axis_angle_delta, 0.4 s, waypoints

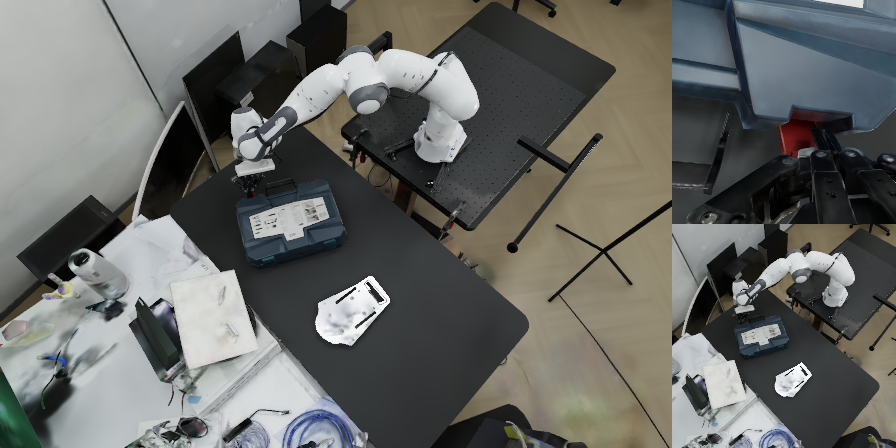R 628 -407 82, 35 25 -90, 89 -38 24, 0. Camera 1028 431 1520, -33 -31 -89, -68 73 0

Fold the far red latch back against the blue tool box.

position: -1.2 -0.5 -1.1; rotation: -0.62 0.73 -0.30 1.6
